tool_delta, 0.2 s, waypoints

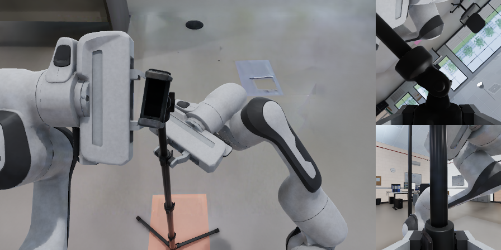R -45 459 285, -65 -1 -76, -76 0 65, 28. L -49 265 266, 100 2 -1, 2 -69 73, 42. Camera 1288, 1 77 63, 100 -1 0

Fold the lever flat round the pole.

R500500500500500500527 L500500500500500500494
